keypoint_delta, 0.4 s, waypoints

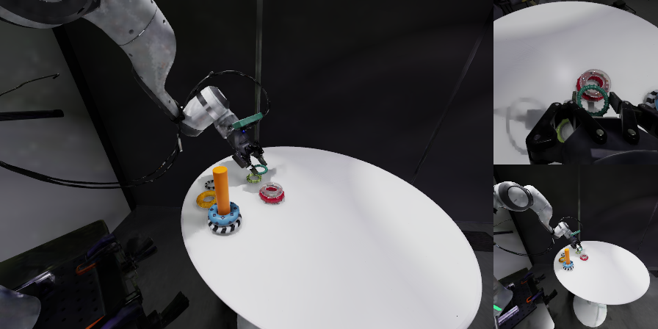R 45 329 571, 59 71 -38, -57 3 -82, 63. Camera 428, -1 48 88, 100 2 0

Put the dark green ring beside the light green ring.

R413534576490501482500497502
